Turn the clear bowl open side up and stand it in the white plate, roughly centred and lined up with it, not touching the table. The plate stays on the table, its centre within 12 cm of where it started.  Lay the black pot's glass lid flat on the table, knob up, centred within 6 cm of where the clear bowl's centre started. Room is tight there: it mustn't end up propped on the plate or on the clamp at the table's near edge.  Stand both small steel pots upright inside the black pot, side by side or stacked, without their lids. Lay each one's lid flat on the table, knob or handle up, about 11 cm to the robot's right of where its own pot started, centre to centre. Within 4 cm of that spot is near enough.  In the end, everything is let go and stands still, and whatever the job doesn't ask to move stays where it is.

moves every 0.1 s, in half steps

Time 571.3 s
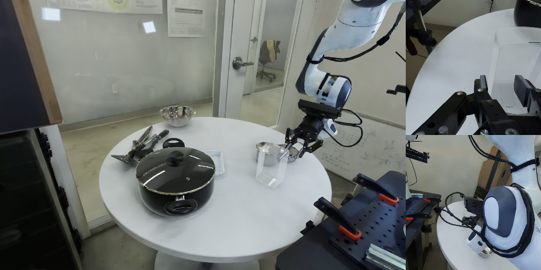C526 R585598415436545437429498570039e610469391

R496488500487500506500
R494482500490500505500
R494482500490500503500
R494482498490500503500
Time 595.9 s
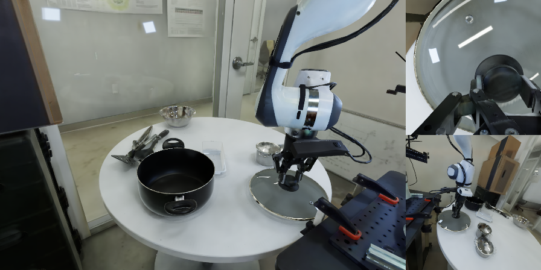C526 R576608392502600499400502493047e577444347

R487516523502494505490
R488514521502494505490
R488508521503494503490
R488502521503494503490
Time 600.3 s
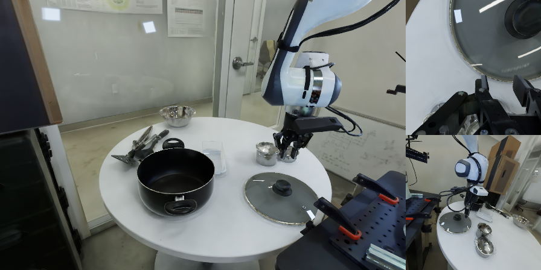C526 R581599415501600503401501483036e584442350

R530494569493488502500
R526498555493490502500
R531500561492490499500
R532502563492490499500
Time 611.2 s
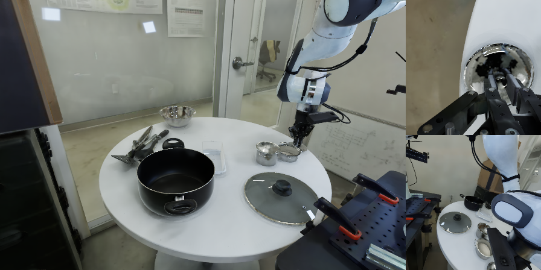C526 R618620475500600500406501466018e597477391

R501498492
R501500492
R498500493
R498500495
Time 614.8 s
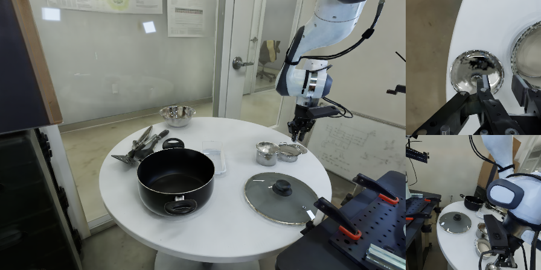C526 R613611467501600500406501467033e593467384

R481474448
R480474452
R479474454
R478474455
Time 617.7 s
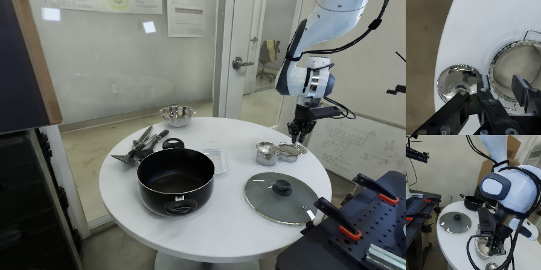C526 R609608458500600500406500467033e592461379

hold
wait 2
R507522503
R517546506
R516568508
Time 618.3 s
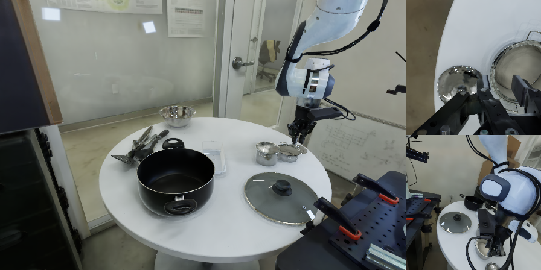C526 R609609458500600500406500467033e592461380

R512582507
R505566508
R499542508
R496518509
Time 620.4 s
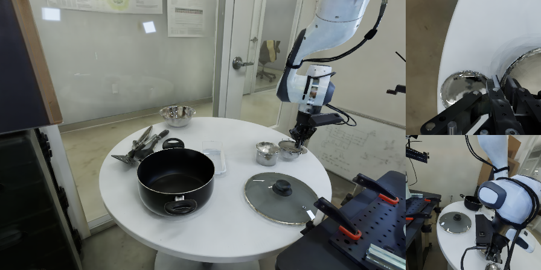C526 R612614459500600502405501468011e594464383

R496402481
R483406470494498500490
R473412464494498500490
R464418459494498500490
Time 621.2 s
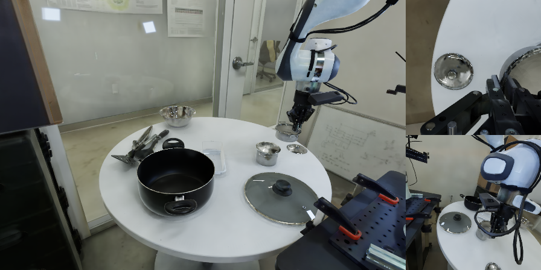C526 R601591455501600503408502462011e592448368

R407432429493496502490e507440424
R412452428493496502490
R447470443492498499490
R447480448494500500490
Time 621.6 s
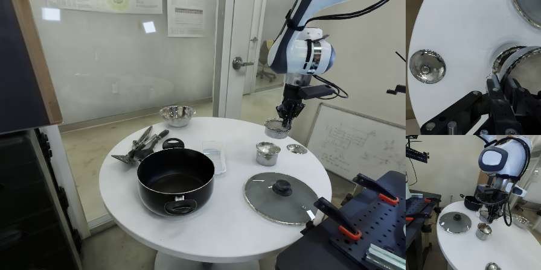C526 R588585447500600502409501458011e591442360

R442486450494500498490
R430490448494498498490
R442490457
R438490455496498499490
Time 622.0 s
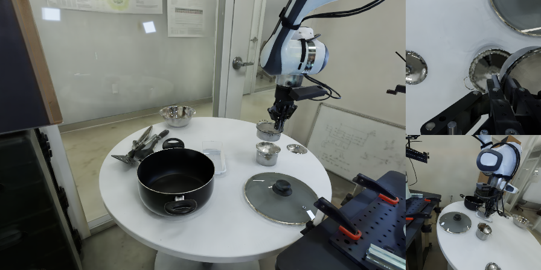C526 R578585441500600501410500456011e590441356

R437490457
R428490453498498499490
R444488462
R440488460499498497490
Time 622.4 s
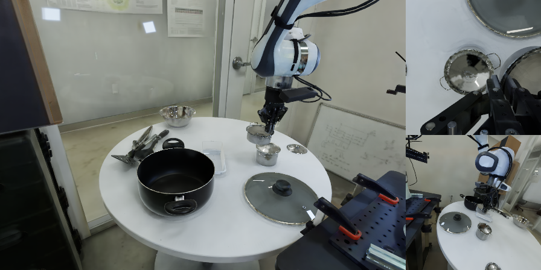C526 R567586436499600500411499454011e587441353

R438490460
R429490456501498498490
R445490464
R441490465501498498490
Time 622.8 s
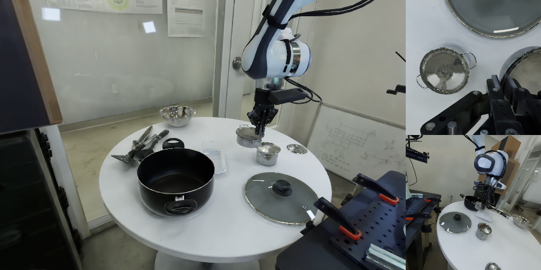C526 R557586430499600500413499451011e585441350

R439490464499498497490
R429490460499498497490
R443490470
R439490470501498498490
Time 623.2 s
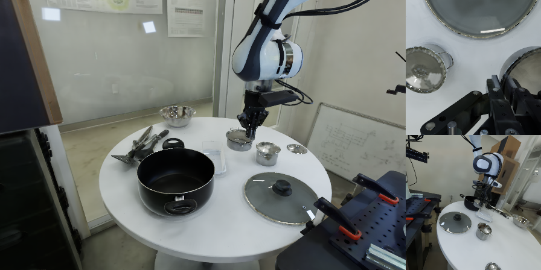C526 R548586425499600500414499449011e583441347

R435492469
R425492467501498496490
R439494475
R435496473500498496490e483508489
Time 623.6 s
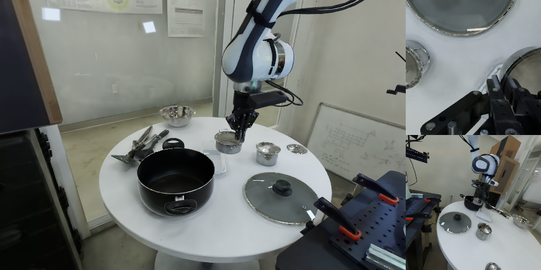C526 R538585419498600500415498447011e581441345

R433500473e479510492
R425500472500498494490
R443502481500500494490
R440504477498498493490
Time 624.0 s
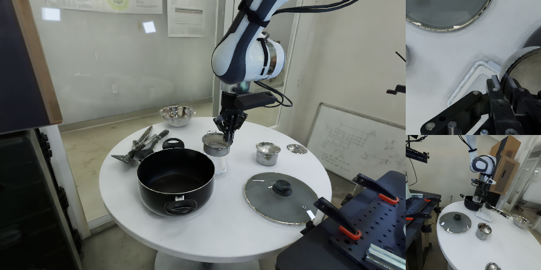C526 R526584413497600501417498444011e579441343

R435508475498498493490
R426508470498498493490
R441510476497498490490
R437510474497498490490
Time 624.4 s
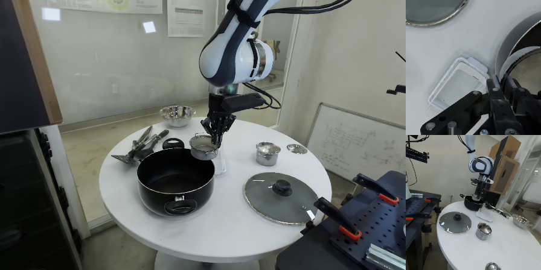C526 R517584409496600501418497442011e577443341

R435510473497498490490
R424508469499498491490
R442508478499500491490
R437510474499498491490
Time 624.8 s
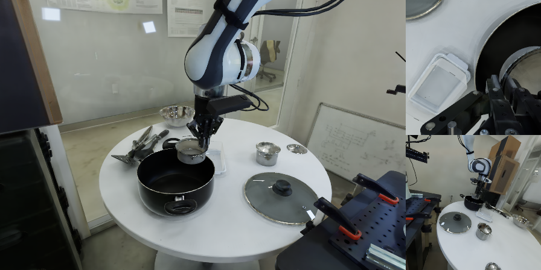C526 R506584403496600501420497440011e573445339

R435510473498498489490
R430510471498498489490
R439510479500500489490
R445510481500500489490
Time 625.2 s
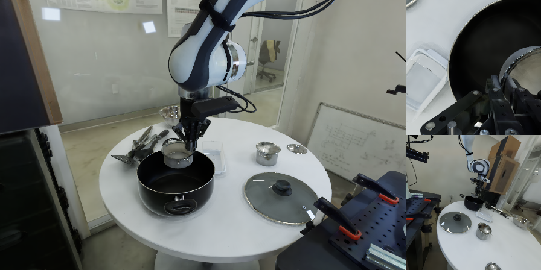C526 R496584398496600500421497438011e569448337

R454512485500500489490
R462510488499500491490
R466508489499500491490
R473508492500500489490
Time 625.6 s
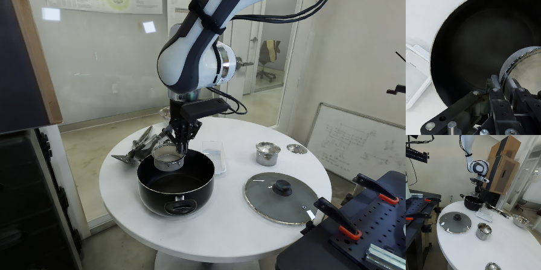C526 R490585395496600500422497437011e566450336

R477508493500502489490
R481508495500502489490
R482508496502502490490
R485508494502502490490
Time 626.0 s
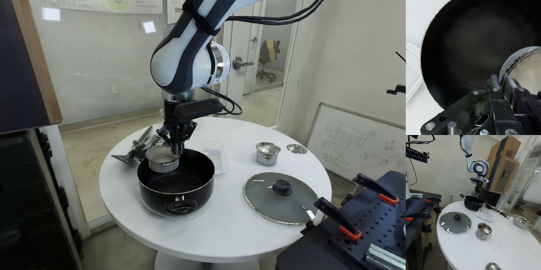C526 R486585394496600500423497436011e565451336

R485508494500502489490
R489508496499502491490
R494506500499502491490
R499506502499502491490
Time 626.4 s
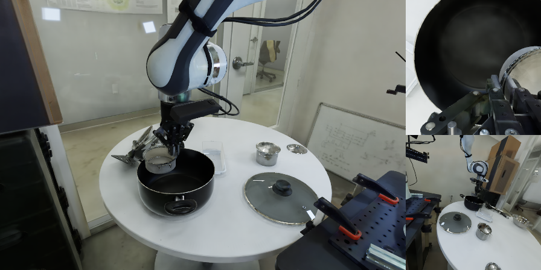C526 R484585393496600500423497436011e564452336

R501506503500502489490
R504506501500502489490
R503506503499502491490
R502506505501502492490
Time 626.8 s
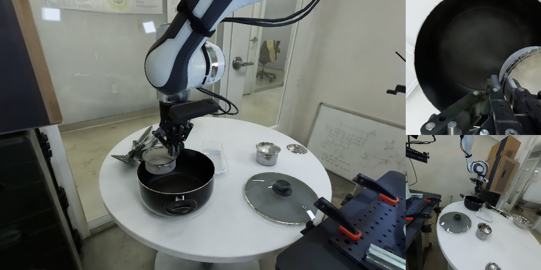C526 R484585393498600499423498436011e564453336

R502504505502502494490
R502502505
hold
hold
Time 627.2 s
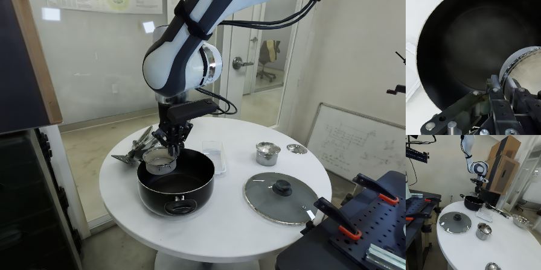C526 R484586394500600500422500437011e563454335

hold
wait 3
R501528498
R501556498
R498584499
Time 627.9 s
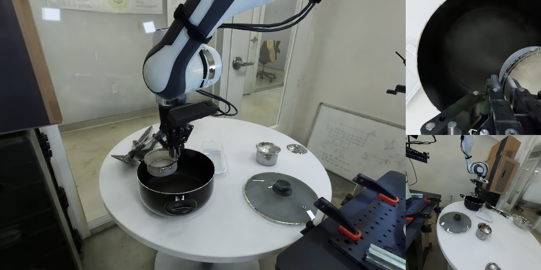C526 R486589393502600500422502437011e561455335

R493604502
R483606504
R480610507499500508490
R479608509499500508490
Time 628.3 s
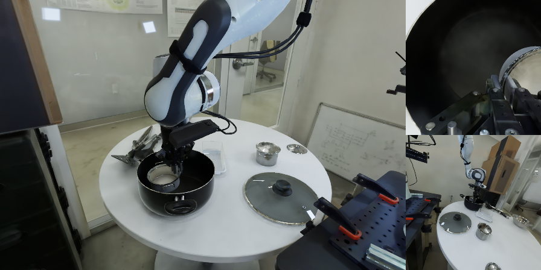C526 R487603393504600501422504437011e556463337

R479588509499500508490
R479572509499498508490
R479558509498498510490
R480544507498498510490
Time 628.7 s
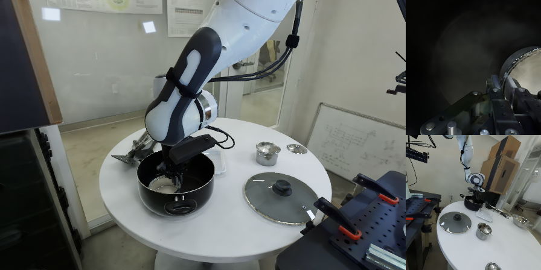C526 R486613393505600501422504437011e553470338

R483536506498498510490
R485530505498500510490
R484526503496500509490
R486524503496498509490
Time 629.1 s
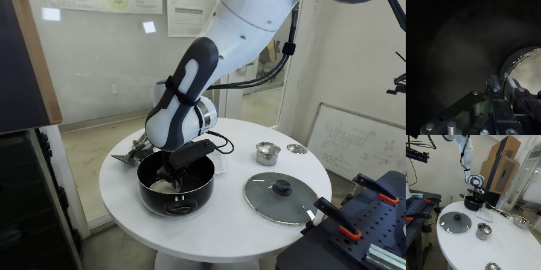C526 R486617393504600501422504437011e552473339

R486524503498498510490
R485520505498498510520
R488516504499500508520
R489516502499500508519
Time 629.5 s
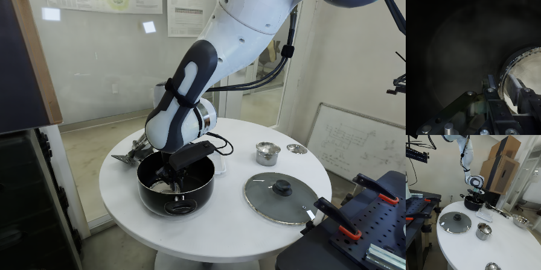C526 R486618393504600501422504437020e551474340

R489514502499500508510
R489512502499500508500
R489510502499500508500
R490510503497498507500
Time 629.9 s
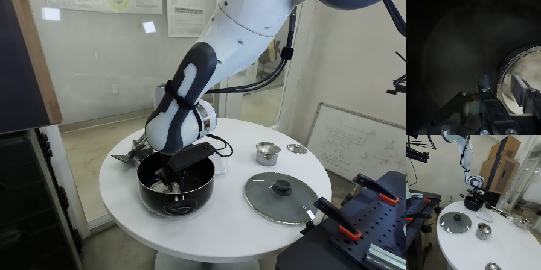C526 R485619393502600501422502437030e551475340

R495506502
R497502503
hold
hold
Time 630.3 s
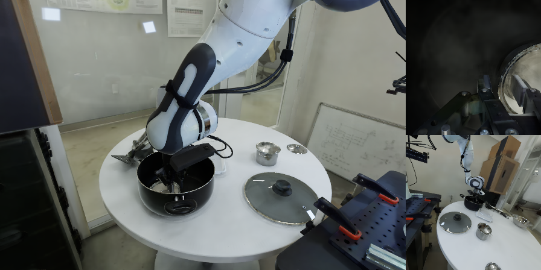C526 R484620394500600500423500437030e551475342

hold
R504472495
R508446495
R510400495
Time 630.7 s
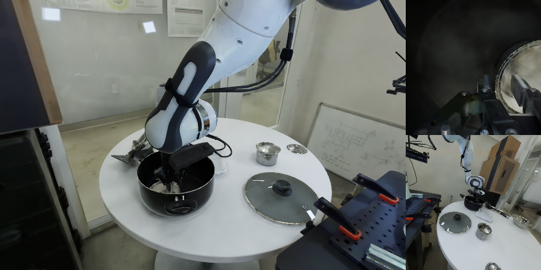C526 R483618394499600500423499437030e552474341

R515358493
R529332492
R537364486498498493500
R549364484497498490500
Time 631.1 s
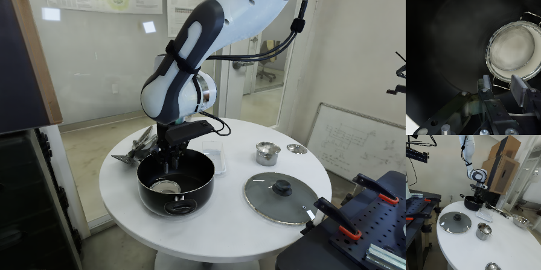C526 R480599396496600501423497436030e557463339

R575400499497492490500
R597424515500486489500
R612442525499480491500
R621464531499478491500e561438519
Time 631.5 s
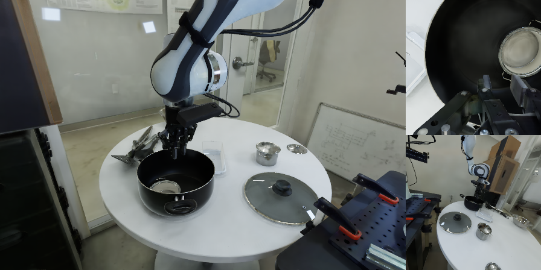C526 R487590399497600501426499432030e562455338

R620476533498476493500
R617484536498476495500
R588486521499482497500
R585488519499480497500
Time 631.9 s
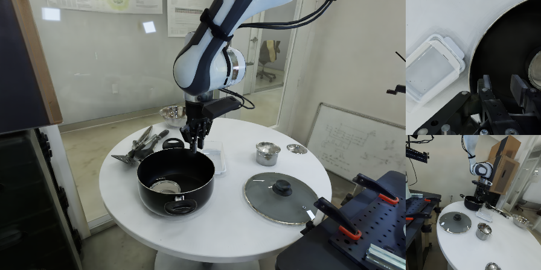C526 R502589407500600500435500424030e568451343

R584488521501478498500
R593490526501476498500
R576488518501482498500
R580488522501480498500
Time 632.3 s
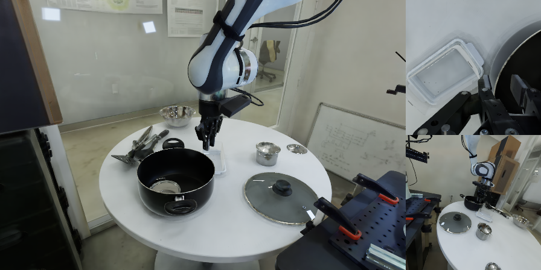C526 R512590413500600500442500418030e572449346

R583486523500478500500
R592488528500476500500
R576488518500482500500
R580486522501480498500
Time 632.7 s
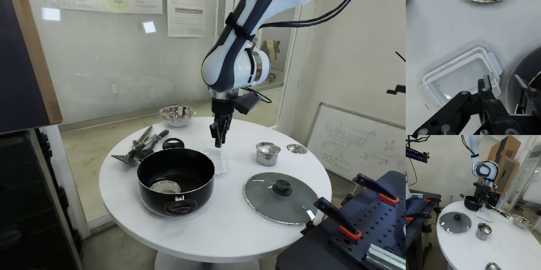C526 R522590419500600500451500413030e575447350

R581486522501478498500
R588488527501476498500
R572488519500482500500
R578488521500482500500
